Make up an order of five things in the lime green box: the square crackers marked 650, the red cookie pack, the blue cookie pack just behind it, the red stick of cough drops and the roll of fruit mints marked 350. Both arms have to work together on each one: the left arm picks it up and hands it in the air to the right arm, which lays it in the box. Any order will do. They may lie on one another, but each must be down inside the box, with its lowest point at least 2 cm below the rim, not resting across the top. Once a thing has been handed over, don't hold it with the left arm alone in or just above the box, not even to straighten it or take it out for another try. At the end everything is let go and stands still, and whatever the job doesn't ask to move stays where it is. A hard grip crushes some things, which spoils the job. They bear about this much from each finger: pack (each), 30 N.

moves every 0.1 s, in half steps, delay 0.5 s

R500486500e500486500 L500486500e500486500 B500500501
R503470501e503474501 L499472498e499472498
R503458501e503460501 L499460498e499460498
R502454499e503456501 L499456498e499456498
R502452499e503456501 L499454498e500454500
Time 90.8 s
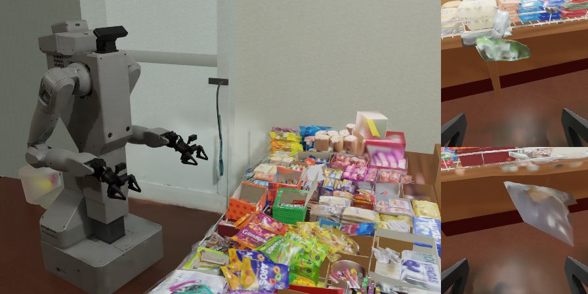C520 R405714687579536451446502416090e275702779 L476714785577537447443501418089e341703870 E500540

R503452501e503456501 L499454498e500454500
R503452501e503454501 L499454498e500454500
R503454501e503454501 L499454498e500454500
R502454499e503454501 L499454498e499454498
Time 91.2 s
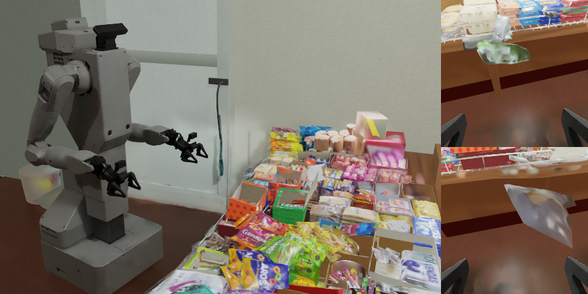C520 R405710687579536451446502416090e275698779 L476711785577537447443501418089e341700870 E500540

R502454499e503456501 L499454498e499454498
R503454501e503456501 L499454498e500454500
R503454501e503454501 L499454498e500454500
R502452499e503454501 L499454498e499454498
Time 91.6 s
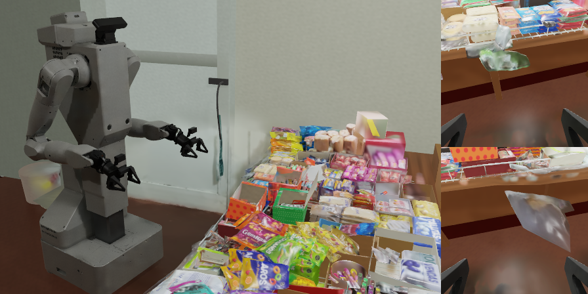C520 R405703687579536451446502416090e275691779 L476704785577537447443501418089e341693870 E500540

R502454499e503454501 L500454500e500454500
R503454501e503456501 L500456500e500454500
R503454501e503456501 L499456498e499454498
R502454499e503456501 L499454498e499454498
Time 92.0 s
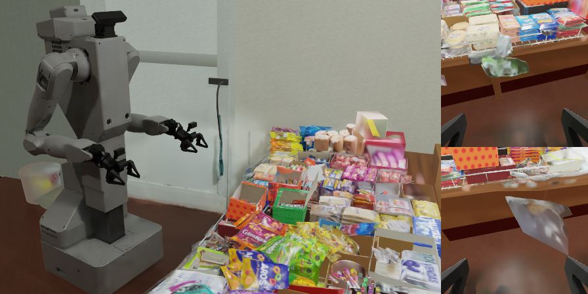C520 R405696687579536451446502416090e275684779 L476697785577537447443501418089e341686870 E500540

R502454499e503454501 L499454498e500454500
R503454501e503454501 L500454500e500454500
R503454501e503454501 L499454498e499454498
R502454499e503454501 L499454498e499454498
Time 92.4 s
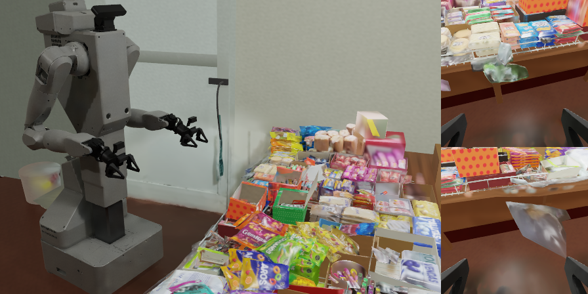C520 R405689687579536451446502416090e275677779 L476690785577537447443501418089e341679870 E500540

R502462499e503464501 L499464498e500464500
R503476501e503478501 L500478500e500478500
R503490501e503488501 L500492500e500488500
R502496499e503492501 L497496499e499490498
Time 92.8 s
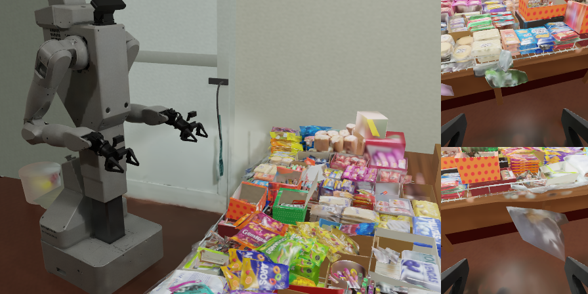C520 R405682687579536451446502416090e275671779 L476683785577537447443501418089e341672870 E500540

R502496499e503492501 L497496499e497492499
Re503492501 L499496498e499492498
R502498499 L500496500
R503498501 L500496500
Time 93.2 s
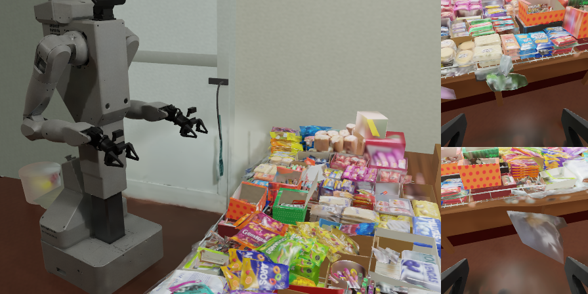C520 R405676687579535451447502416090e275666779 L476678785577536447443501418089e341668870 E500540

R502496499 L500496500
R502496499 L500496500
R500496500 L500496500
R500496500 L500494500
R500496500 L500494500
R500496500
R500496500
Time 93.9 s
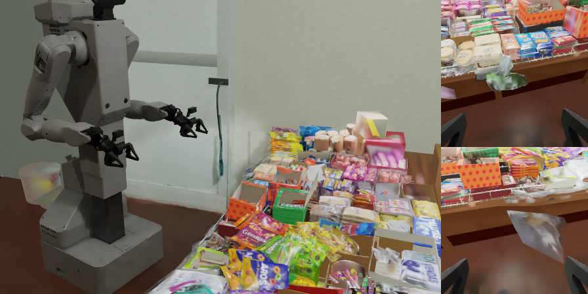C520 R405677687579535451446502416090e275666779 L475678785577537447443501418089e341667870 E500540

R500496500
hold
R500496500
R500496500
R500496500
R500496500
R500496500
R500496500
R500496500
R500496500
R500496500
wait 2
R500496500
R500496500
R500496500
R500496500 B505498501
R500496500 B509496502
R500496500 B514495502
R500496500 B517493502
R500496500 B519493502
R500496500 B519492503
R500496500 B519492503
R500496500 B519492503
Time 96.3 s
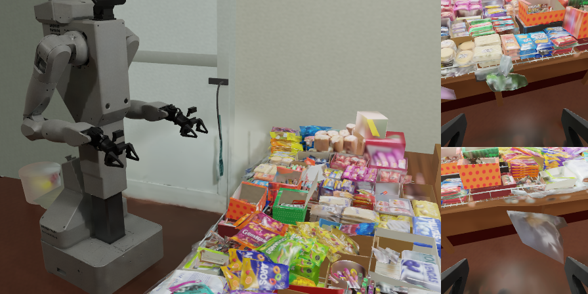C520 R405677687579535451447502416090e276666778 L476678784577537447443501418089e342667870 E500540

B519492502
R500496500 B519492502
R500496500 B519492502
R500496500 B519492503
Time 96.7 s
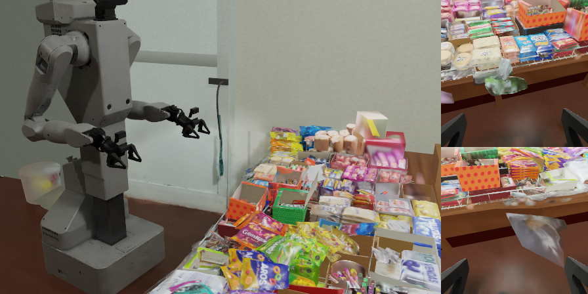C520 R409677683580535451447502415090e279666774 L479678781577537448444501417089e344667866 E500540

R500496500 B519493503
R500496500 B519493503
R500496500 B520493503
R500496500 B520492502
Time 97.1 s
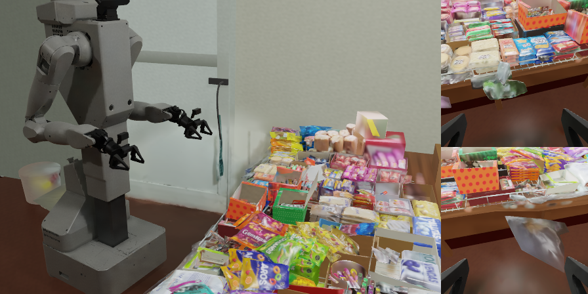C520 R412677679580535451447502415090e282666770 L482678778577537448444501417089e347667862 E500540

R500496500 B520492502
R500496500 B519492503
R500496500 B519492503
R500496500 B519492502
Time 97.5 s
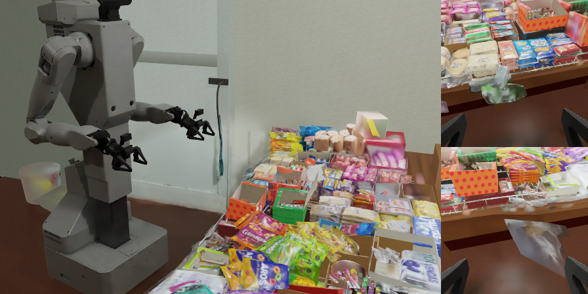C520 R416677676580535452448502415090e285666766 L485678775578537449445501417089e350667858 E500540

R500496500 B519492502
R500496500 B519492502
R500496500 B519492503
R500496500 B519492503
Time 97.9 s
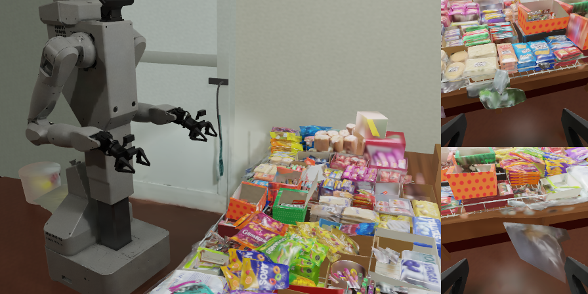C520 R420677672580535452448502414090e288666761 L488678771578537449445501416089e352667854 E500540

R500496500 B519492503
R500496500 B519492503
R500496500 B519492502
R500496500 B519492502
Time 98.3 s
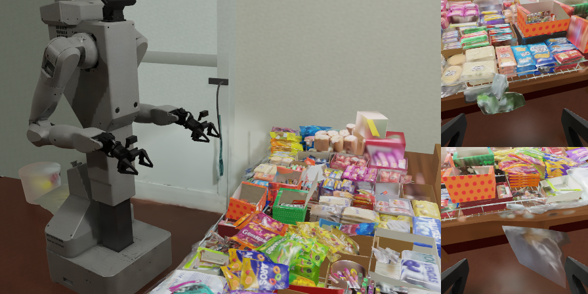C520 R423677668581535453449502414090e291666757 L491678768578537449445501416089e355667850 E500540

B519493502
R500496500 B519493503
R500496500 B519493503
B519492503
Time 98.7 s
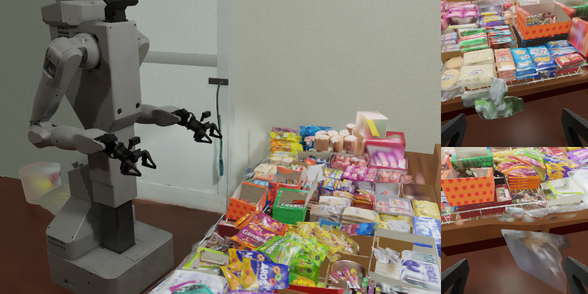C520 R427677665581535453449502414090e295666752 L495678764578537450446501416089e358667846 E500540

R500496500 B519492503
R500496500 B519492502
R500496500 B519492502
R500496500 B519492503
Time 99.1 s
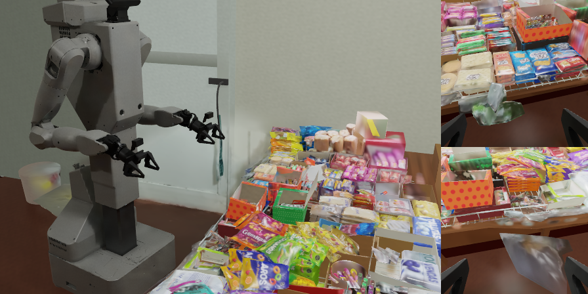C520 R431677661581535453450502414090e298666748 L498678761579537450446501416089e361667842 E500540

R500496500 B519492503
R500496500 B519492503
R500496500 B519492502
R500496500 B519492502
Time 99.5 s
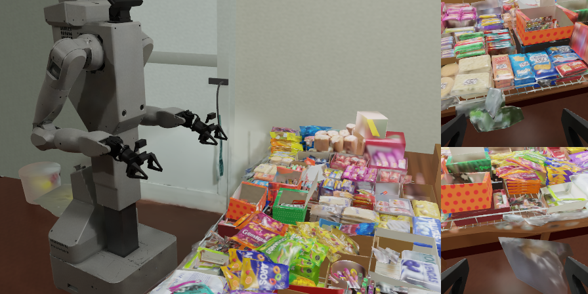C520 R434677657581535454450502413090e301666744 L501678758579537451447501415089e363667838 E500540

R500496500 B519492502
B519492502
R500496500 B519492503
R500496500 B519492503
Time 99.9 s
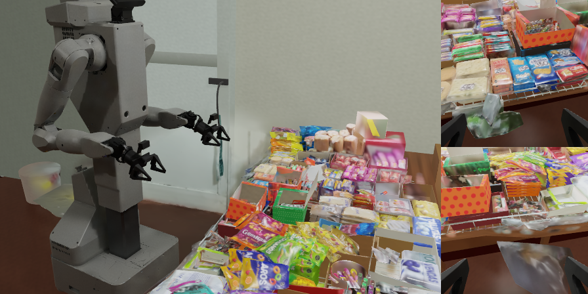C520 R438677654582535454450502413090e304666740 L504678755579537451447501415089e366667834 E500540

B519492503
R500496500 B519492503
R500496500 B519492502
R500496500 B519492502
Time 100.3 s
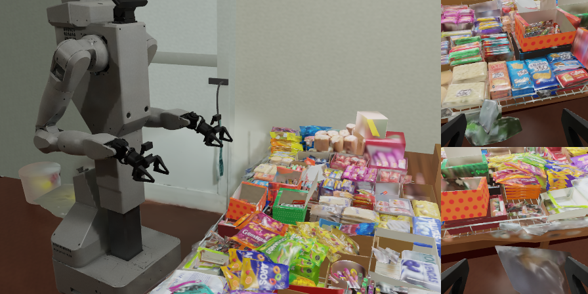C520 R442677650582535455451502413090e308666735 L507678751579537451448501415089e369667830 E500540

R500496500 B519493502
R500496500 B519493503
R500496500 B519493503
R500496500 B519492503
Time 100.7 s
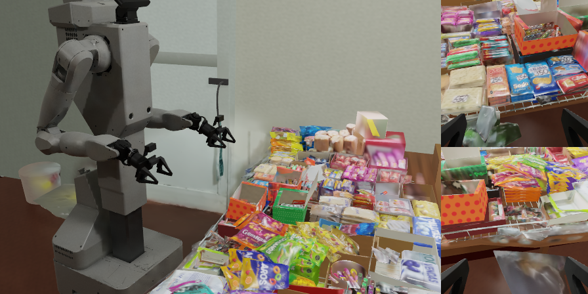C520 R446677647582535455451502413090e311666731 L511678748580537452448501415089e372667826 E500540

R500496500 B519492503
R500496500 B519492502
R500496500 B519492502
R502496499 B519492503
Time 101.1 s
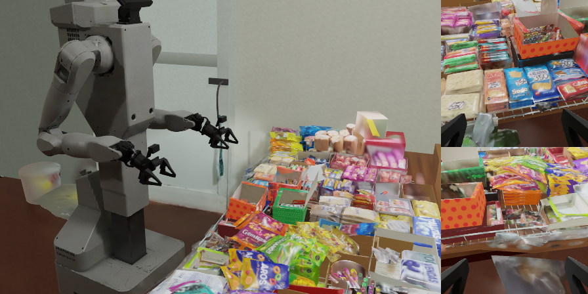C520 R449677643582535456452502412090e314666727 L514678745580537452448501414089e375667822 E500540

B519492503
R500496500 B519492503
B519492502
B519492502
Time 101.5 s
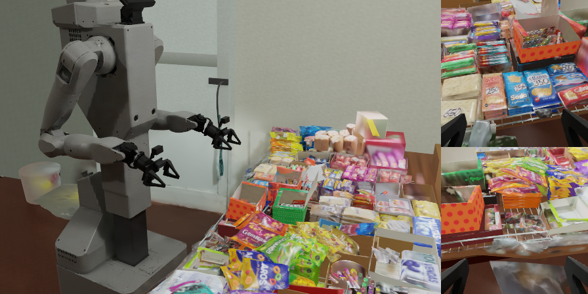C520 R453677640582535456452502412090e318666723 L517678742580537453449501414089e377667818 E500540

B519492502
R500496500 B519492503
B519492503
R500496500 B519492503
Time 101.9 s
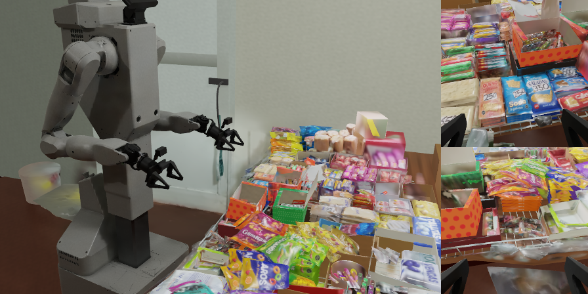C520 R457677636583535456453502412090e321666718 L520678739580537453449501414089e380667814 E500540

R500496500 B519492502
B519492502
B519492502
R500496500 B519492503
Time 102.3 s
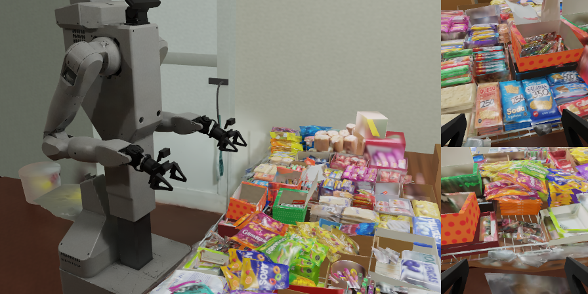C520 R461677633583535457453502412090e324666714 L524678735581537454450501414089e383667810 E500540

R500496500 B519492503
R500496500 B519492503
R500496500 B519492503
R500496500 B519492502
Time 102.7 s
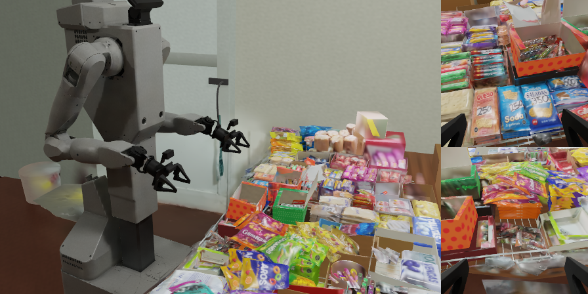C520 R465677629583535457454502411090e328666710 L527678732581537454450501413089e386667807 E500540

R500496500 B519492502
R500496500 B519492502
R500496500 B519492503
R500496500 B519492503
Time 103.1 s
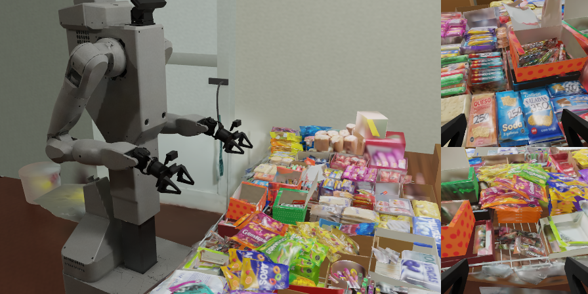C520 R469677626583535458454502411090e331666706 L530678729581537454451501413089e389667803 E500540

R500496500 B519493503
R500496500 B519493503
R500496500 B519492502
B519492502
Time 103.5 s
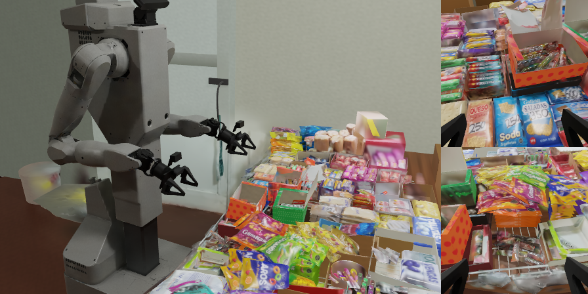C520 R472677622584535458454502411090e335666702 L534678726581537455451501413089e392667799 E500540

R500496500 B515494502
R500496500 B510495501
R500496500 B505497501
R500496500
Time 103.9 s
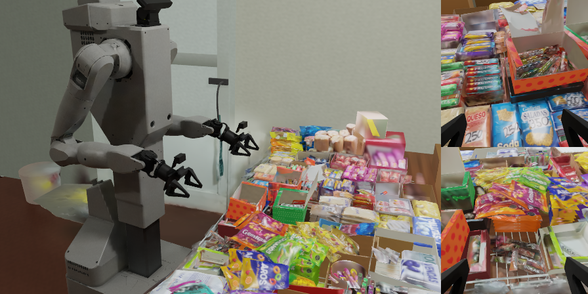C520 R477677619584535459455502411090e338666698 L537678723582537455452501412089e395667795 E500540

hold
hold
R500496500 L513498500505508502500
L525498500511516503500
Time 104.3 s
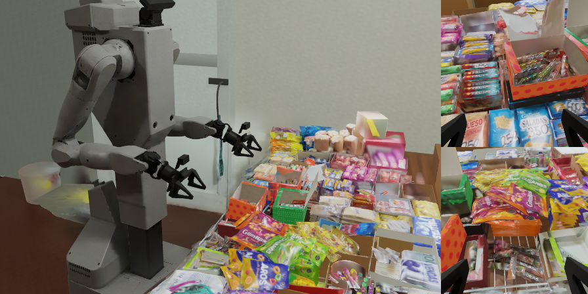C520 R480677616584535459455502411090e341666695 L540678721582537455452501412089e398668793 E500540

L557494505523530506500
L583494507532542508500
R500496500 L606496507542558511500e739480628
R500496500 L628496510553570514500e798444648
R500496500 L649500515562584519495e853398657
R500496500 L674500520574596524495e904350655
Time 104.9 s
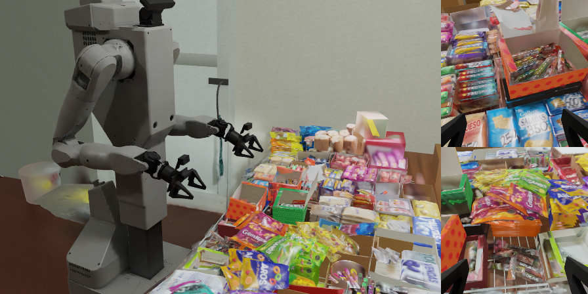C520 R480677616584535459455502411090e341666694 L542679720577541451445503417089e404668796 E500540

L698498530585610527492e944302633
L728496548597620527492e971264598
R500496500 L755492569608628528492e980240552
R500496500 L757490589607620526492e947242525
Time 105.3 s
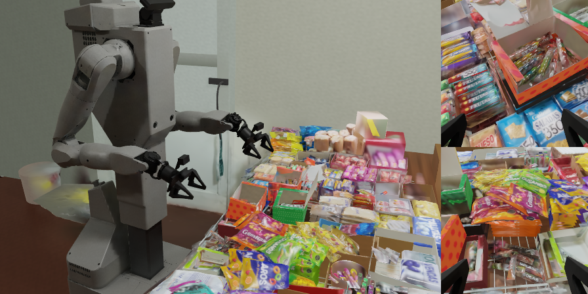C520 R480677616584535459455502411090e341666694 L551679719564551442428511431088e426668808 E500540

R500496500 L759486610609616525492e920244503
R500496500 L757482632608606524492e886250492
L763490647610604523492e864256467
L765490662609598521492e838266452
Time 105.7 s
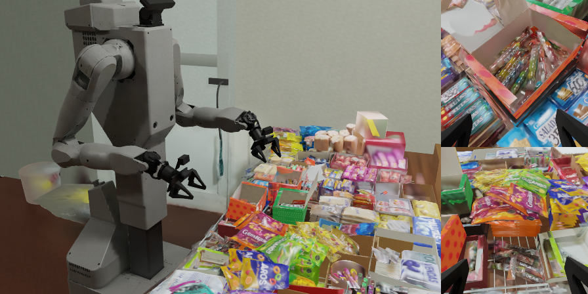C520 R480677616584535459455502411090e341666694 L557682710544561434412514455077e451664816 E500540

R500496500 L780502674616604521492e830270408
R500496500 L776526678613600521492e803288387
R500494500e500502500 L771550683611596520492e779310368
R501492502e502512499 L756570684604586516492e747340369
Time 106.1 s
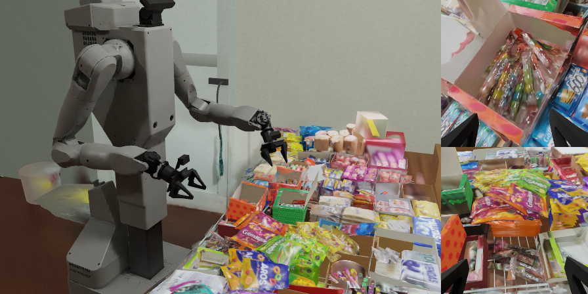C520 R480677616584535459455502411090e341666694 L563684702527568432404516478065e472658816 E500540

Re500514500 L735586682597574516492e715364373
R500508500 L714578678589564513492e687378383
R500508500 L704574681583552507492e660392396
L683566679578540506492e633404414
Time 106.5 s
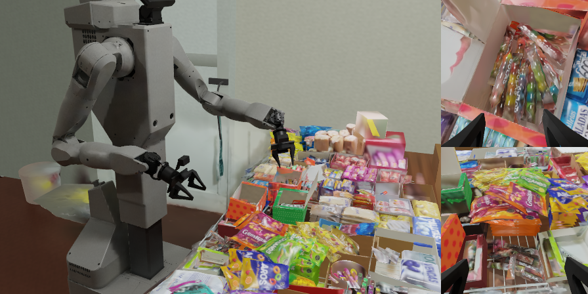C520 R480677616584536459455502411090e341664694 L571686701513577437401516499053e488649813 E500540

L665562675572530500492e609418432
L651556671565518494495e585432452
L619548649552510495500e561450469
L555510581526510506500e540468481
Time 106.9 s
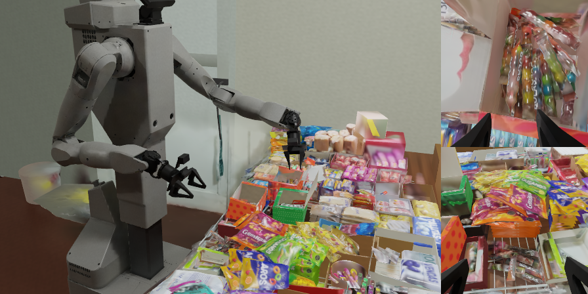C520 R480676616584535459455502411090e341664694 L580689700497583444403511522041e502642805 E500540

L540484524508504498500e525484487
L519482492
L501500493
L494510497
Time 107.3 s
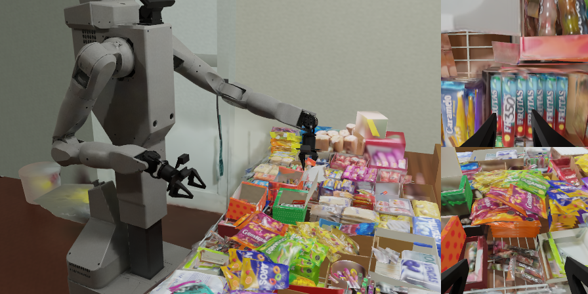C520 R480676616584535459455502411090e341664694 L596699717493595469406504534032e513634798 E500540

L495510498
L497506499
L500504500
hold
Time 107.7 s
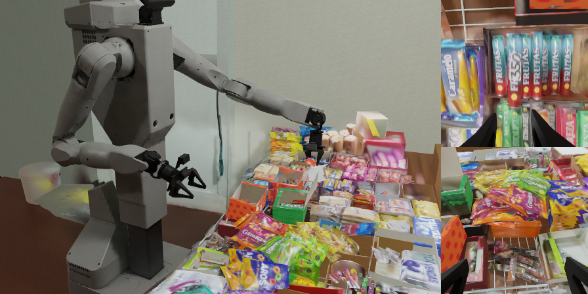C520 R480676616584536459455502410090e341664694 L603697725492597476407501536032e517629796 E500540

hold
hold
hold
hold
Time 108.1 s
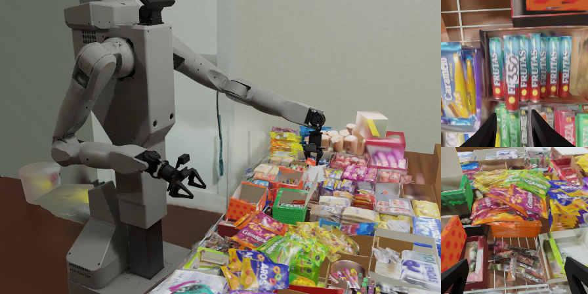C520 R480676616584536459455502410090e341664694 L602698724491597476407501537032e517630796 E500540

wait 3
L500504500
L500504500
L500504500
L500504500
hold
L501514497500502500500
L502524495500504500500
L501542490503504501500
L502554487502504499500
Re492504486 L503554489
Re491504484 L500552496
L501542502
L501534502
L502522499
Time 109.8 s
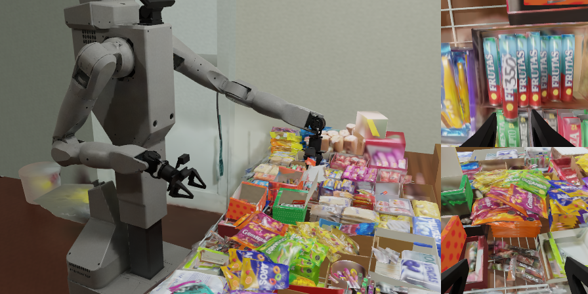C520 R480676616584536459455502410090e341664694 L602704724490597477408500539032e517631793 E500540

L501518502
L500512500500502500495
L500508500500502500495
L501504502502500499492
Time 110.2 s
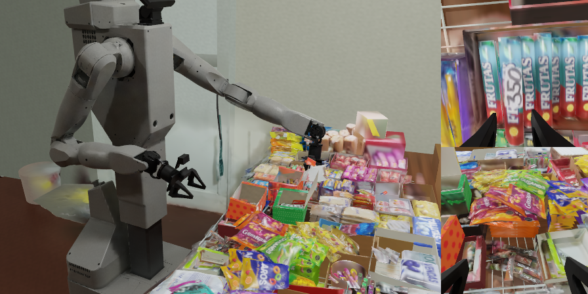C520 R479676615584536459456501410090e340664692 L602712722490597476408500540032e516633788 E500540

R500504500 L499504503502500499492
L499504503500500500492
L500504500500500500492
L500502500500500500495
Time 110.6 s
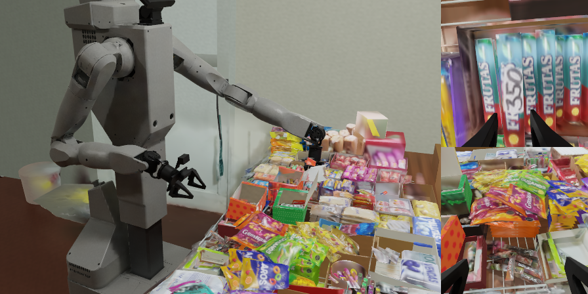C520 R480676616584536459455501410090e340664692 L602714723490597476408500540029e516634787 E500540

L501500502500498500495
L501498502500500500506
R500504500e494504489 L499498498
Re494504489 L500498500
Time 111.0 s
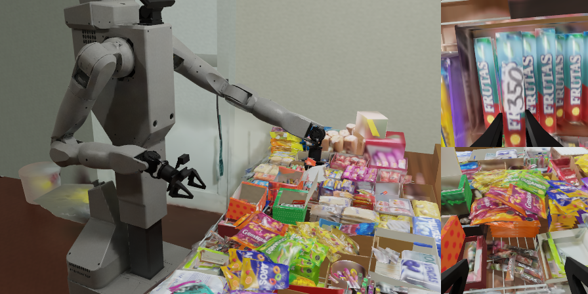C520 R480676616584536459455501411090e340664692 L602714723490597476409500541021e516634787 E500540

L501498502
R510496501502486495500 L501498502
R519490506503472489500 L500498500
R531480504504456482500 L500482500
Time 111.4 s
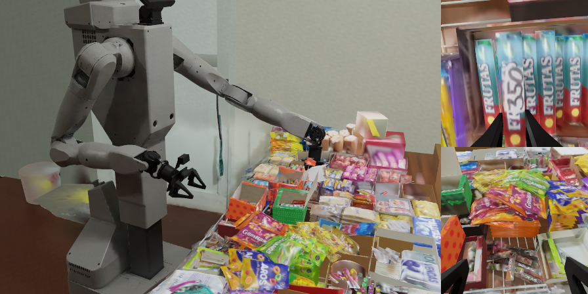C520 R480676616584536459455502411090e340664692 L602714722490597476409500541021e516634787 E500540

R539474497504446478500 L500466500
R547470499505436475495 L502440504
R549466499505434472495 L505420504
R551464498507432471492 L500406496496498500500
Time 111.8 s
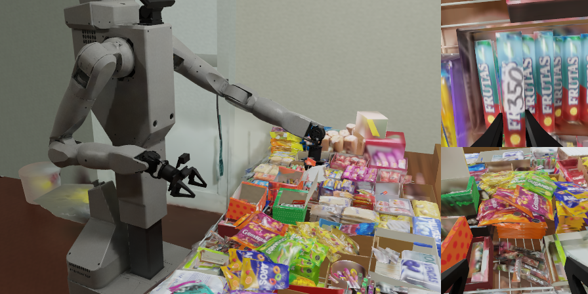C520 R481675618588534466462505407090e339664688 L602713722490597476409500541021e516634788 E500540

R548470492505444475492 L493402488491498500500
R538476491502460483492 L494440489494500501500
R535480497503464485492 L469452471483500507500
R525484500504468486492 L472474477485498506500
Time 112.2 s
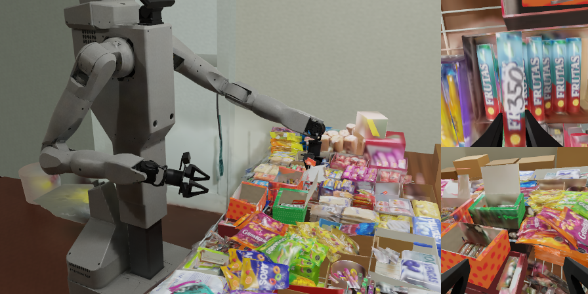C520 R489670622598518507505514401086e339665666 L601706722489597478409499541021e517632791 E500540

R529488498504466486492 L447464460478500510500
R527482495503470485492 L467480477488500507500
R532478496503468485492 L439478449473500512500
R530480497504470486492 L460490464480498509500
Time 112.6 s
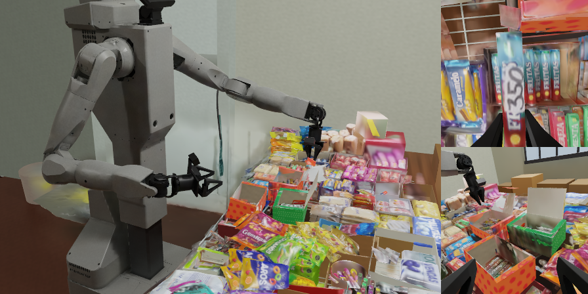C520 R497663622590502544544514411073e350666645 L600688720489595472408501540021e517628797 E500540

R531482499504468486492 L429484445469500514500
R530480497503470485492 L451500467482500509500
R540476510504464482492 L427494444470500516500
R550470525505456479492 L409490420458498518500
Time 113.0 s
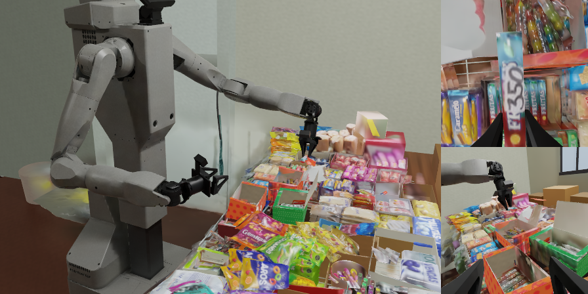C520 R501660624575491565566512426059e362666635 L592681712483590459408501540021e515630801 E500540

R550474539507464483492 L384480399447500524500
R548476542506472486494e582486476 L374496402450504525500
R533484532502488492500e538486473 L373496400450502525500
R517494514 L379488402449500523500
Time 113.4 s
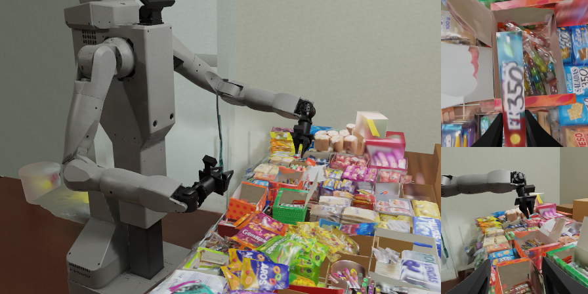C520 R505657626556483581583507444046e377665628 L582677703478579443408502539021e509635803 E500540

R503504494 L384480403446500522500
R501506497 L386480402446500522500
R501504497e491488471 L386480400449500523500
R501504497e488486465 L390478404450500522500
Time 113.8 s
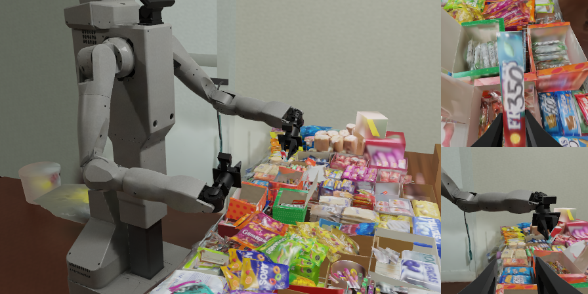C520 R514653635533474591594500466035e394663625 L562671684469551420407502537021e498647801 E500540

R497506490 L433486443469500514500
R501498488 L445488452473498512500
L446482449468496512500
R500506504e492488472 L455482454473498512500
